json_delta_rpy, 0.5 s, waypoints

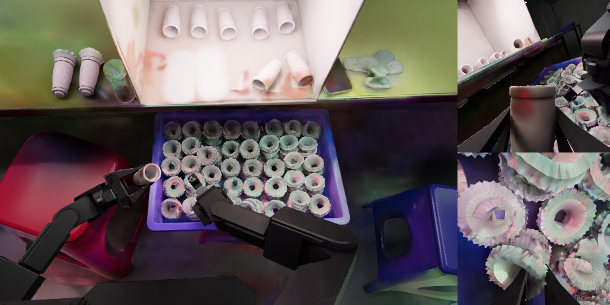R 363 -171 -214, 12 -3 -99, 56 -83 9, 18. L 426 4 -61, 44 -89 12, -79 -45 -42, 46. Camera 107 -176 750, 42 -5 -91, -5 -100 3

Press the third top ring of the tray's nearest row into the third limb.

{"right": {"position": {"x": 7.3, "y": 5.3, "z": 64.6}, "rotation": {"roll": 8.3, "pitch": 2.4, "yaw": -1.8}, "grip": 0.00}, "left": {"position": {"x": -0.1, "y": 0.2, "z": -0.1}, "grip": 0.01}}
